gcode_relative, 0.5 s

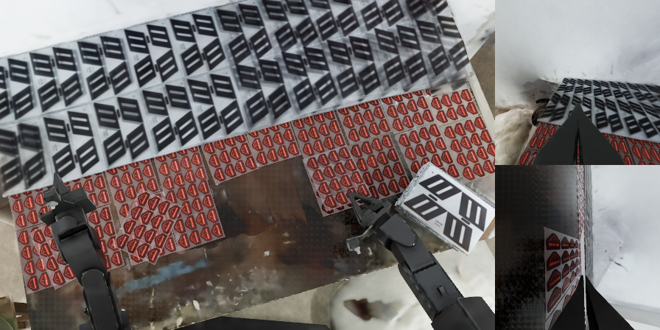R 499 -205 50, 67 69 -25, 24 11 96, 1. L 436 463 259, 85 49 -18, 50 -87 0, 0. Camera 178 34 1373, 28 2 -96, 8 -100 0

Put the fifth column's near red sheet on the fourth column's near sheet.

T1 G91 G1 X-0.9 Y0.8 Z-15.7 A-4.3 B10.0 C-0.7 S22.3
